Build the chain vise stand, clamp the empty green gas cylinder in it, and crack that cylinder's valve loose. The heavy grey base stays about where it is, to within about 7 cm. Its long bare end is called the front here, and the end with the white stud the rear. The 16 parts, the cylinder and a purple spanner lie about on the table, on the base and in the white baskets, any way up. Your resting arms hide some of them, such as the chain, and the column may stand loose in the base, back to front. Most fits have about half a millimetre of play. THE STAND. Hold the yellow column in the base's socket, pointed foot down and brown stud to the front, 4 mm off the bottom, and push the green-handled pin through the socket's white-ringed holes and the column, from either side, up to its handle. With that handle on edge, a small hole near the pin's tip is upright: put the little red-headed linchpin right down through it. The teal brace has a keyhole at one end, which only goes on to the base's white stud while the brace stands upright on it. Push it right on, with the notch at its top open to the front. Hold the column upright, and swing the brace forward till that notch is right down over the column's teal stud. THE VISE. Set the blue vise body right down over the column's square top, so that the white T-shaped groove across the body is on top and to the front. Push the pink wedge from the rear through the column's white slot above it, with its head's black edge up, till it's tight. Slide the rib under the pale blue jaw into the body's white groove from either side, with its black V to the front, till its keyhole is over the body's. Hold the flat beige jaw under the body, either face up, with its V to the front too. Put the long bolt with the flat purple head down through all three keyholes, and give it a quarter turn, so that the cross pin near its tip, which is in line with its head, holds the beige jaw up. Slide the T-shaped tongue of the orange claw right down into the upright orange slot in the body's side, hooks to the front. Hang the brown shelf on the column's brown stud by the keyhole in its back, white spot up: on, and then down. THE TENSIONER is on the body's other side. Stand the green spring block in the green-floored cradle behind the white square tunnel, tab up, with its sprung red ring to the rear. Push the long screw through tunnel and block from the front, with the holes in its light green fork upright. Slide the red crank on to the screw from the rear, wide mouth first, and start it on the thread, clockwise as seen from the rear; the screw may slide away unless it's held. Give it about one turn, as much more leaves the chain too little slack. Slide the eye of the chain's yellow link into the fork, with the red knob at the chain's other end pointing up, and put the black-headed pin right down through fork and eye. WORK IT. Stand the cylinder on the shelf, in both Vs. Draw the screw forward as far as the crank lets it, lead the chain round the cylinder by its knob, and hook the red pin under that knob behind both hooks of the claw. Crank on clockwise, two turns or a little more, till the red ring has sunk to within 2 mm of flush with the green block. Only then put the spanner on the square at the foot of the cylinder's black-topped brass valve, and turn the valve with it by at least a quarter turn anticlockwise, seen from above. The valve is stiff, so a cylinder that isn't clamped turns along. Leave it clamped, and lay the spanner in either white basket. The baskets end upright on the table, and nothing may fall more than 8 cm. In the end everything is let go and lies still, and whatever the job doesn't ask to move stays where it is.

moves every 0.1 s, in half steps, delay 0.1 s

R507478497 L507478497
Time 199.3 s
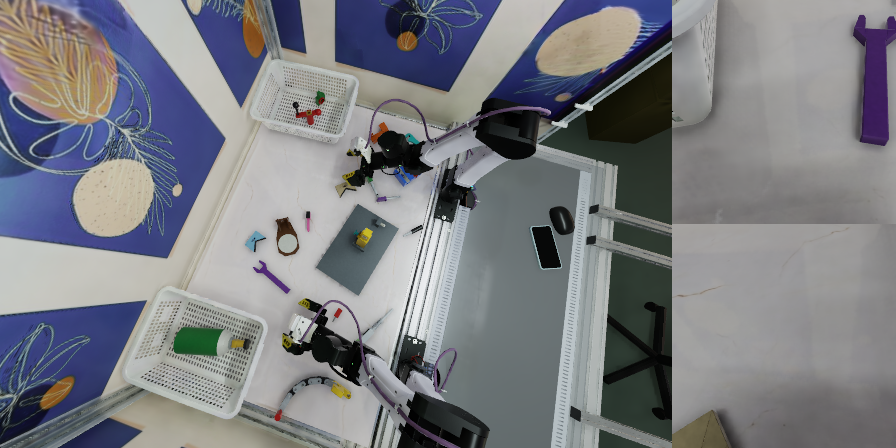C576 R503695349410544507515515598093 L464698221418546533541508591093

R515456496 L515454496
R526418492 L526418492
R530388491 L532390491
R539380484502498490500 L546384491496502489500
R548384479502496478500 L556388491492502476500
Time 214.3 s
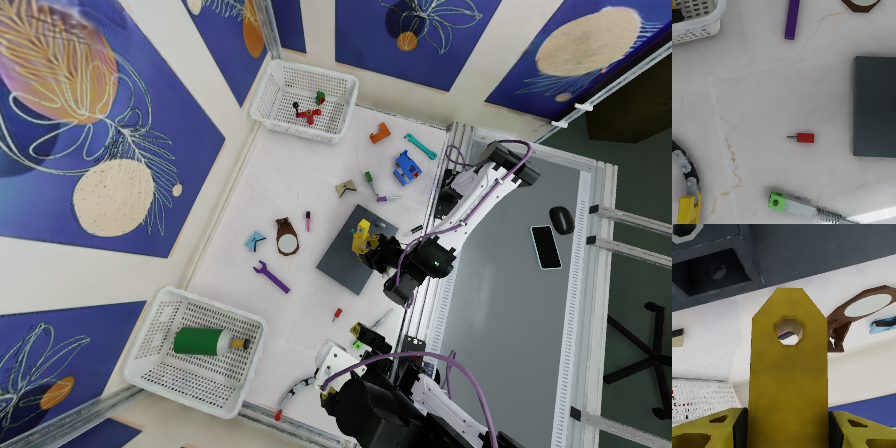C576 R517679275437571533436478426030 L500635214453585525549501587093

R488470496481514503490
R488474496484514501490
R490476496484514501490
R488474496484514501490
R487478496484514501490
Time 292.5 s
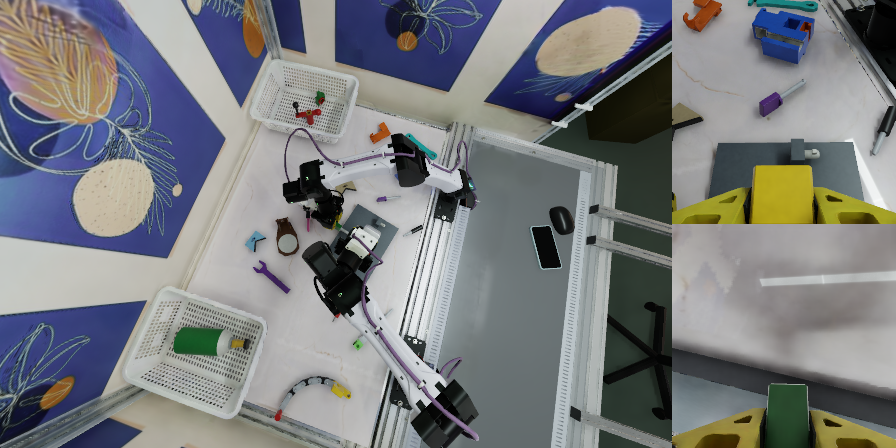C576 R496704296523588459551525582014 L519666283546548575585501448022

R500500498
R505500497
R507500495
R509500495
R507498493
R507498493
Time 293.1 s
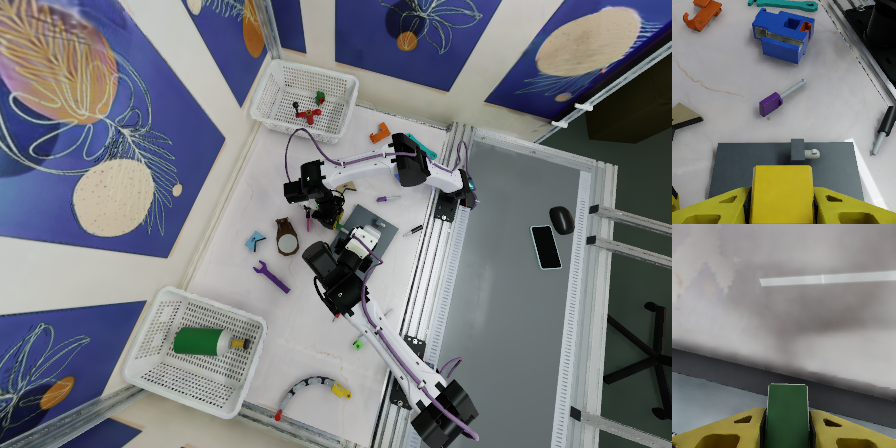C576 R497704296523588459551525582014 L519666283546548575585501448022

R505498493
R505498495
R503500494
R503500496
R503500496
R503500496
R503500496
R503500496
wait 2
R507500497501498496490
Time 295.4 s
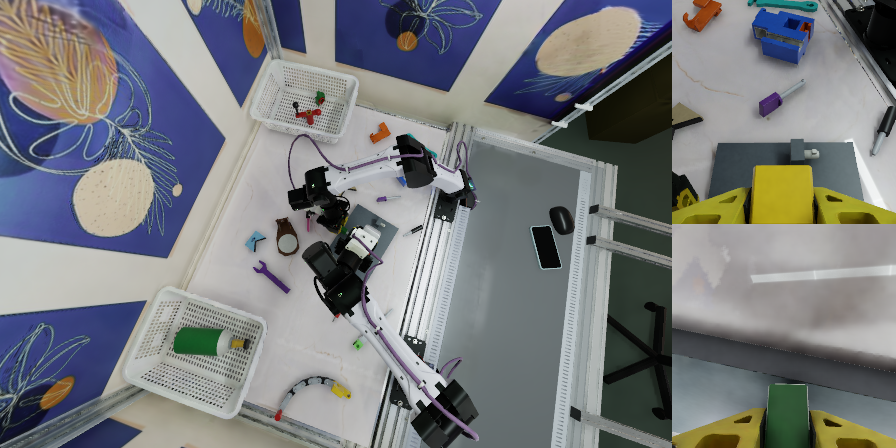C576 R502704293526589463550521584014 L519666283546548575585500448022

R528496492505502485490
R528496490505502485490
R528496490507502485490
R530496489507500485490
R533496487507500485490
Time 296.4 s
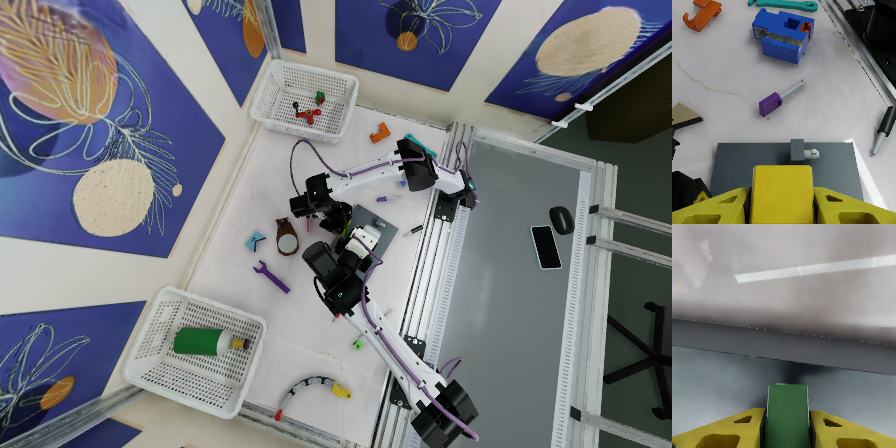C576 R505704291529590469551513585014 L519666283546548575585500448022

R531496487507500483490
R531496487507500483490
R533496485507500483490
R535496483507500481490
R537496482507500481490
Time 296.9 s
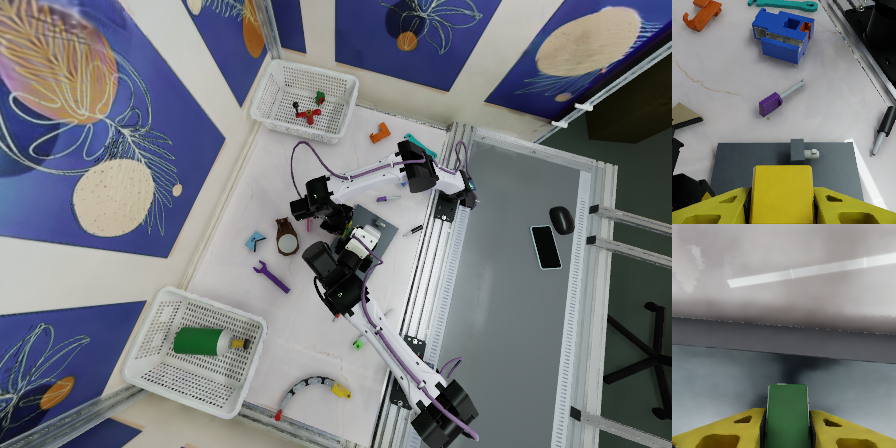C576 R505704291530592473552508585014 L519666283546548575585500448022

R542498478507498479490
R547498475507498479490
R551498472506498479490
R555498471506498477490
R558498469504496476490
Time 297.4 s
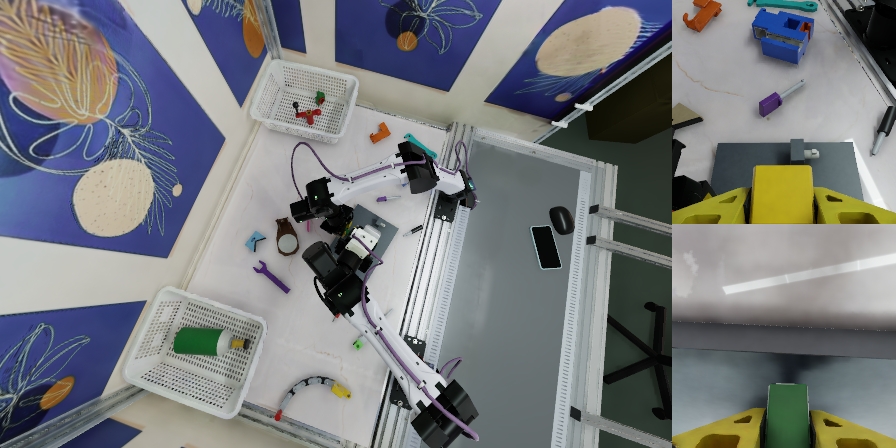C576 R506704291529593476553505584014 L519666283546548575585500448022

R558498469502496476490
R558498469500496476490
R558498469500496476490
R558498469498496475490
R558498469498496475490
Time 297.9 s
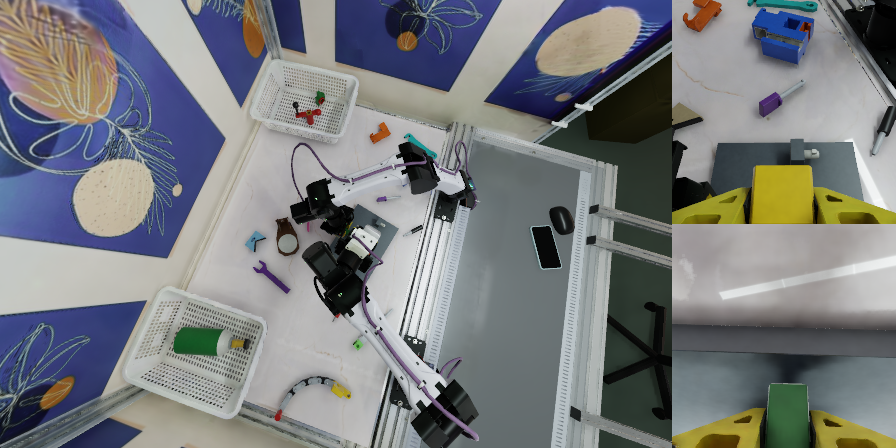C576 R506704291529593478554503584014 L519666283546548575585500448022

R558498469498496475490
R558498469498496475490
R558498469498496475490
R544498477498496477490
R531498483497496479490
R520498491499498482490
R507498497498498486490
R495498503498498488490
R484498510495498491490
R473498518495500495490
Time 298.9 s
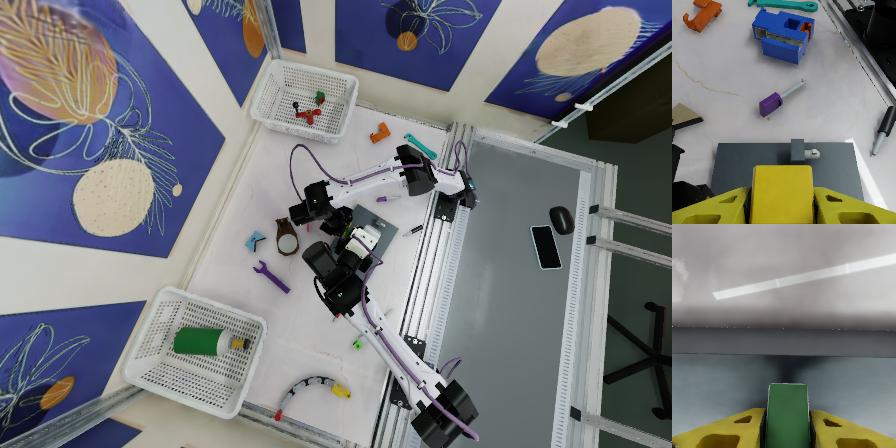C576 R505704291531593481552500585014 L519666283546548575585501448022

R466498521494502499490
R458498523493502503490
R449498528495504507490
R444496531494504511490
R442496531489504516490
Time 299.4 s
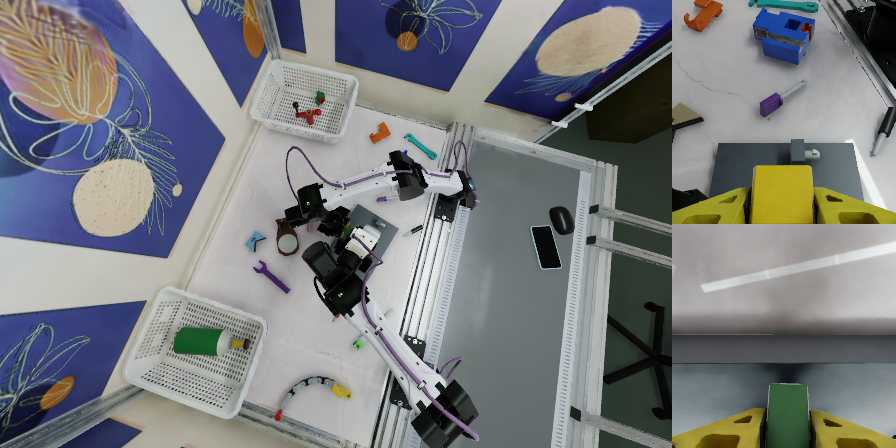C576 R505704292536591483551496586014 L519666283546548575585500448022

R442496533485504520490
R438496532480504521490
R438498532476504522490
R436498534473504526490
R436498534473502528490
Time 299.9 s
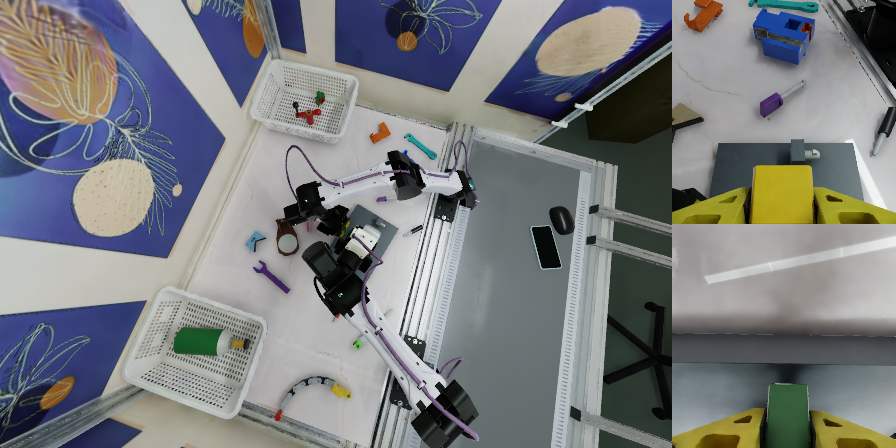C576 R504704292538590478551500586014 L519666283546548575585500448022

R436496534475502528490
R436494534479500531490
R434494534478500533490
R433494536478500535490
R438494532482500536490
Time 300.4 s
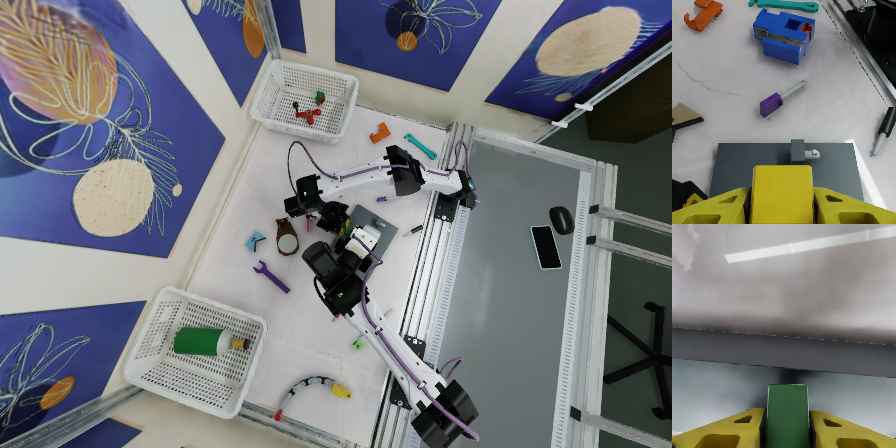C576 R504704292539586467552509585014 L519666283546548575585500448022

R443494529486502534490
R445494527491502533490
R445496527493502529490
R458500520494500521490
R474504508496498513490
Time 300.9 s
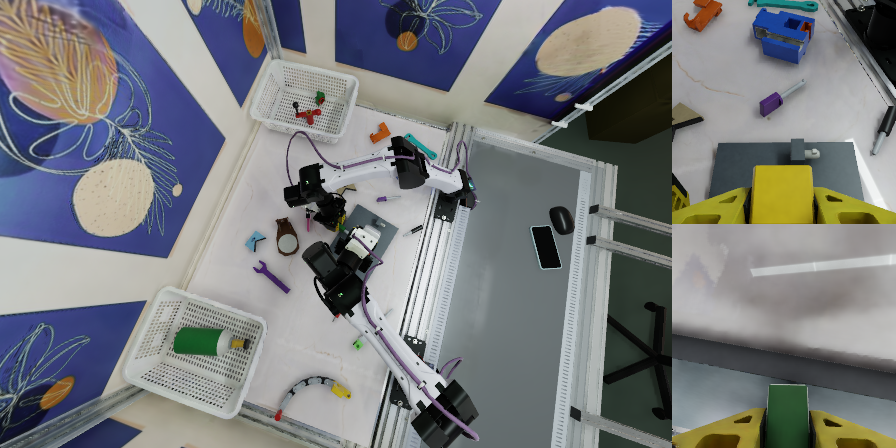C576 R499703295528588461552520583014 L519666283546548575585501448022

R481506507496498510490
R481506505496498510490
R483506505497498508490
R486506502497498508490
R488506502
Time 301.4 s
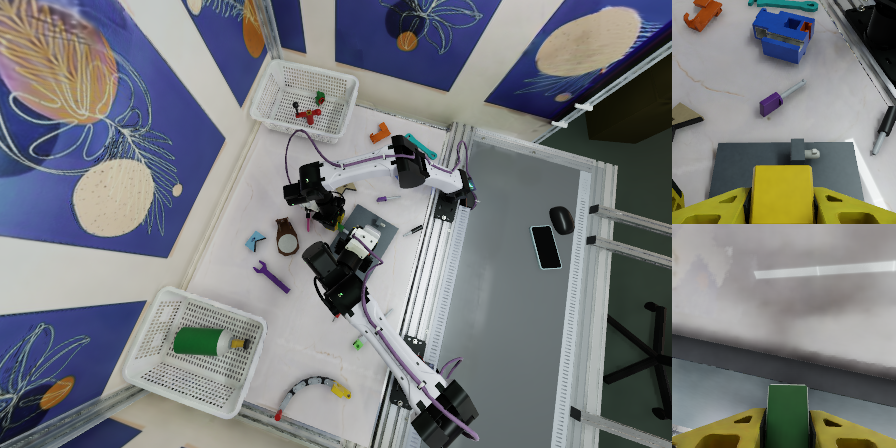C576 R499703295527588460551522583014 L519666283546548575585501448022

R489506504
R489506504
R491506503
R491506503
R494506501
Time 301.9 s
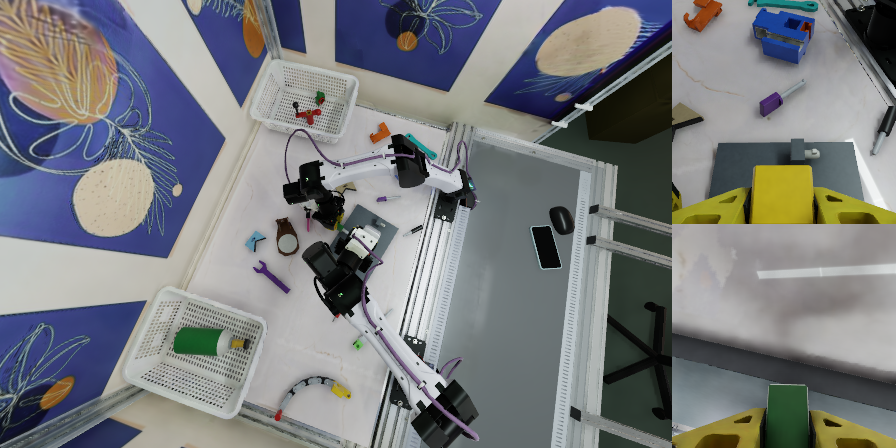C576 R498703295526587459550524583014 L519666283546548575585501448022

R494504501
R494504501
R487506504
R483506507501502504490
R483506507
R478508509
R476508510503502507490
R487508504
R521508497502500490490
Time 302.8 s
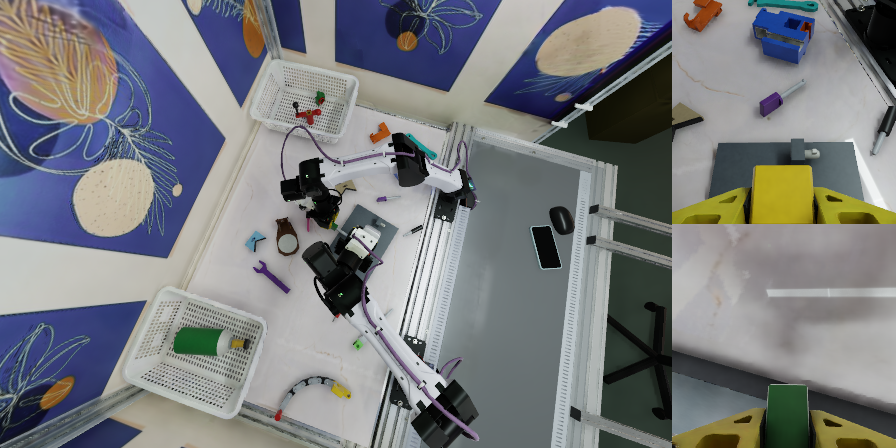C576 R492703296516589458548530582014 L519666283546548575585501448022

R541506495503500480490
R549502498504500476490
R547494500504500476490
R546494501504500478490
R546494501504500478490
R546496501504500478490
R544494501504500478490
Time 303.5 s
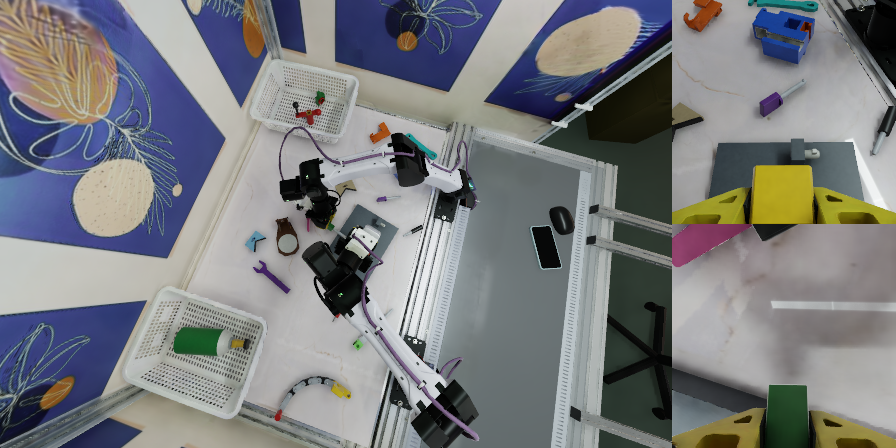C576 R490705296514590458548531582014 L519666283546548575585501448022

R544494503504500478490
R542494503503500480490
R538494500501500482490
R531494499500500486490
R521492497500500490490
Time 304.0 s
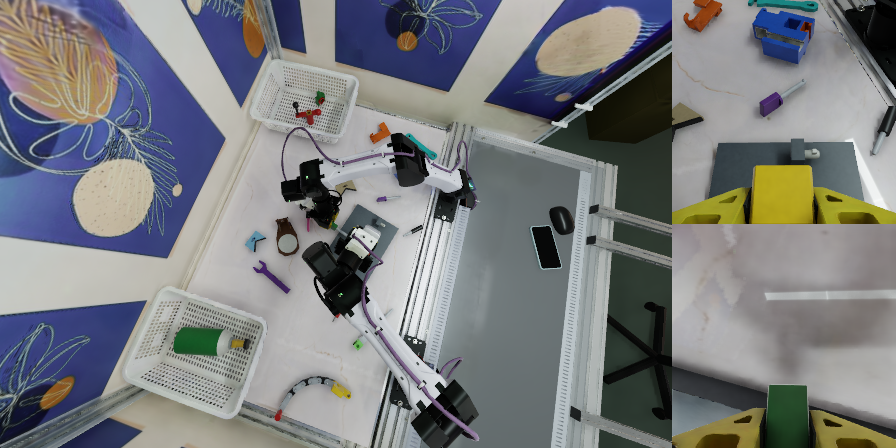C576 R493705297519589459550527582014 L519666283546548575585501448022

R512492498499500494490
R507494497
R500496498
R496496497
R494496497
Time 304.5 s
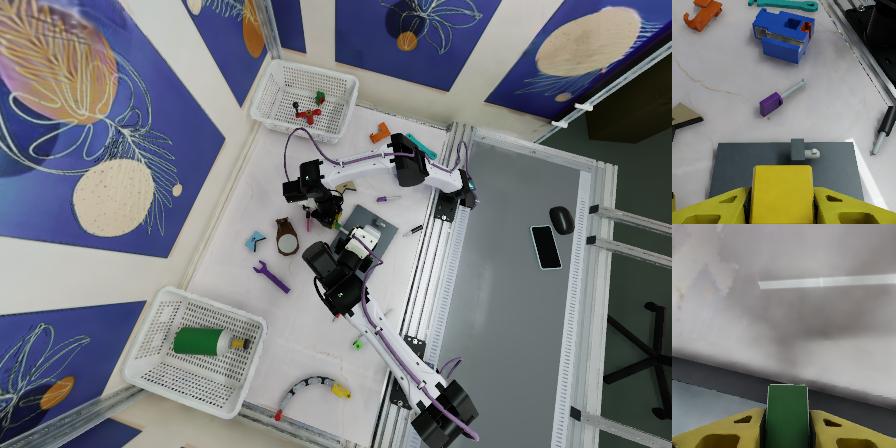C576 R496705297523589460551524583014 L519666283546548575585501448022

R494496497
R494496497
R494496497
R494496497
R496498497
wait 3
R496500501
R491498505500498498490
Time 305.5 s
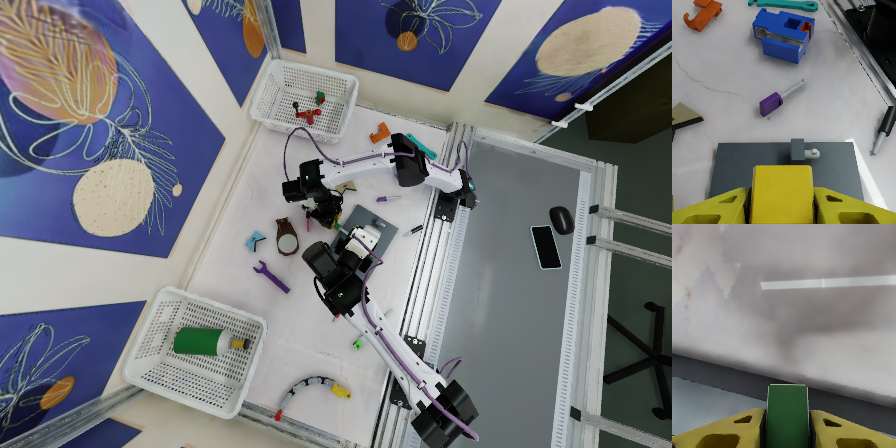C576 R496704297522589459551525582014 L519666283546548575585501448022

R498498502
R508508499
R522528502502498490490
R522528502502498490490
R514520500
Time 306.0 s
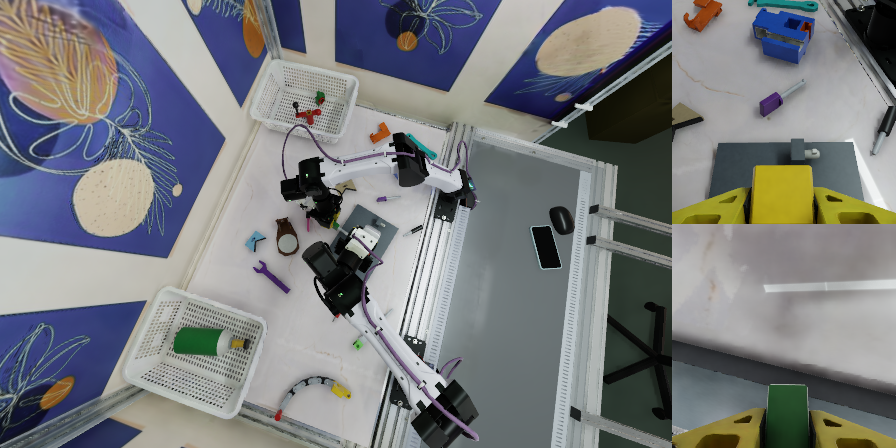C576 R495702296521589459550526582014 L519666283546548575585501448022

R506514501
R506514501
R506514501
R504512501
R498506500
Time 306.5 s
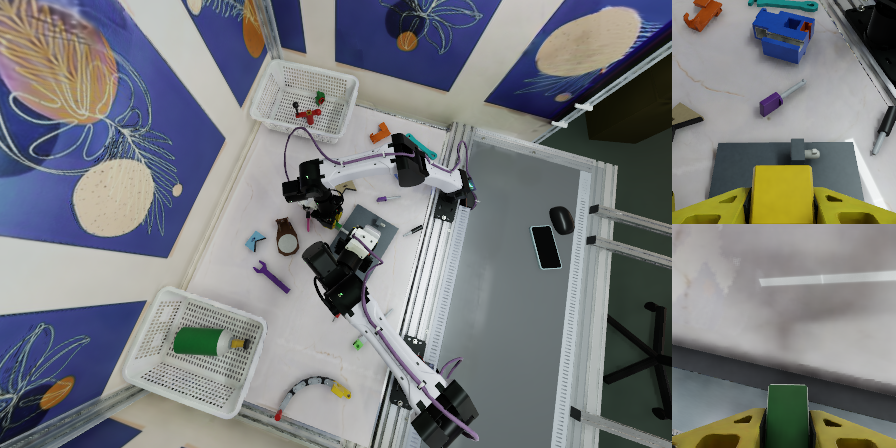C576 R496703297524588460551524583014 L519666283546548575585501448022

R494504499
R494502499
R496502499
hold
hold
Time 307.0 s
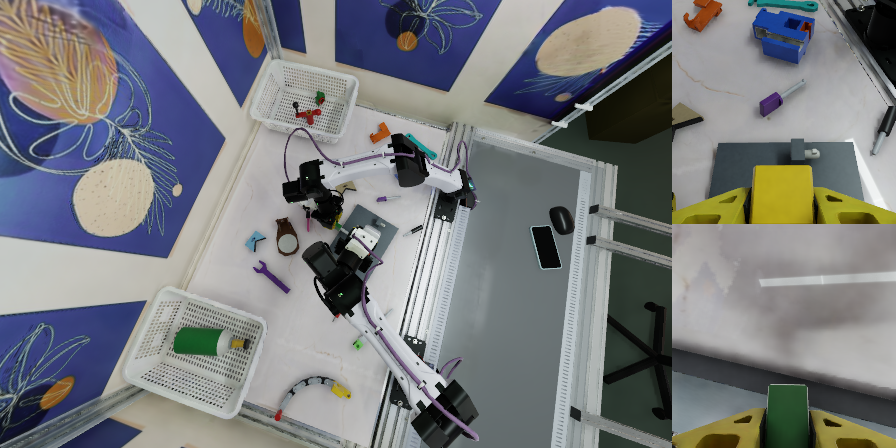C576 R496704296523588460551525583014 L519666283546548575585501448022

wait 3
R502500500
R504500499
R507500497
R509500495
R509494495
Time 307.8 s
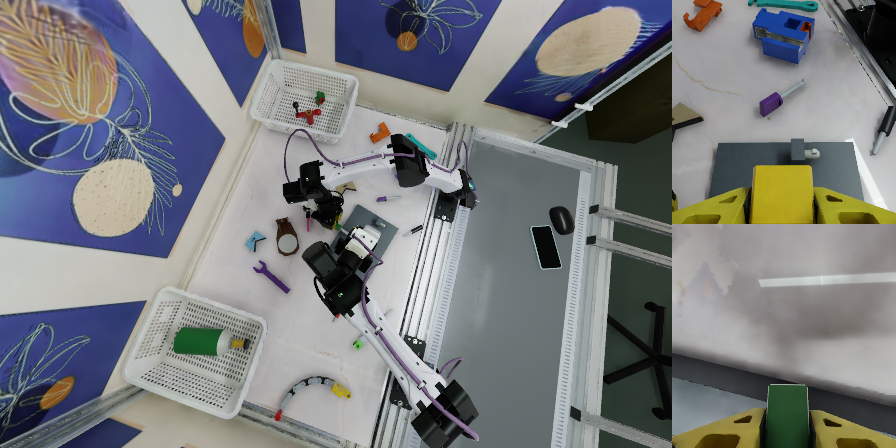C576 R496705296523588460551524583014 L519666283546548575585501448022

R511488494
R511484494
R511484494
R511484494
R511484496
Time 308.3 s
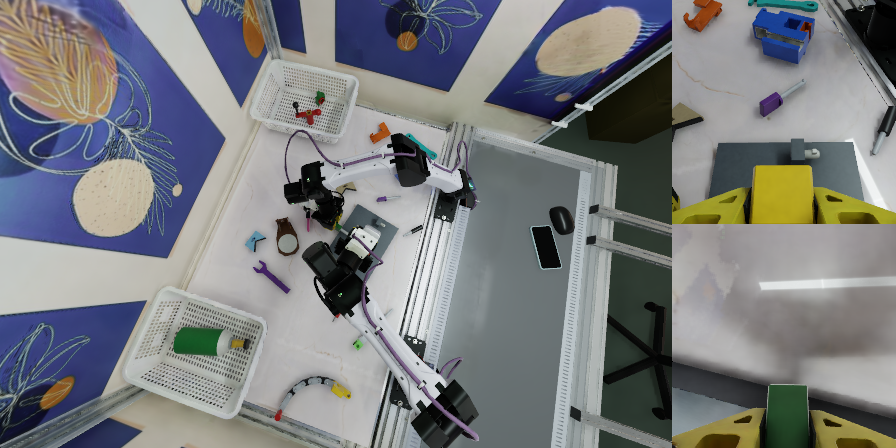C576 R496706296522589460550525583014 L519666283546548575585501448022

R511484496
R511484496
R511486496
R511490496
R511496498499502494490
R512498498499502494490
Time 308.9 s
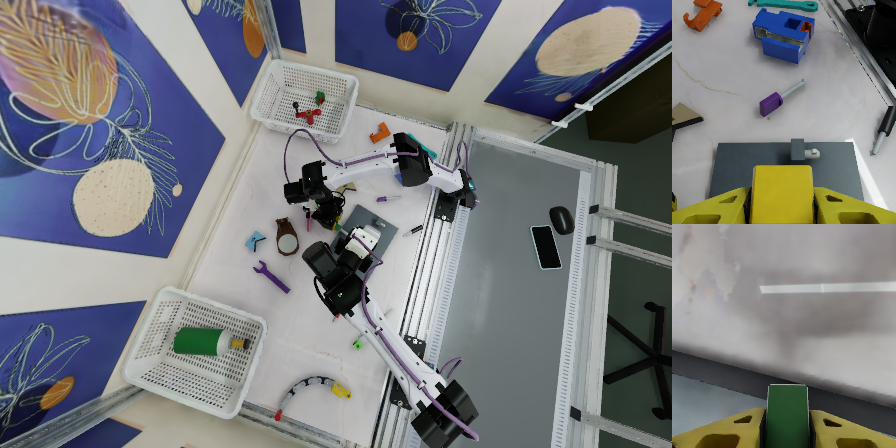C576 R496704296520589460549526583014 L519666283546548575585501448022

R511498498499502494490
R511498498499502494490
R511498498499502494490
R511498498499502494490
R511498498499500494490
R504498501499500494490
R499498504
R495498507
R490504509499500496490
R495514507499502496490
R497520504497502493490
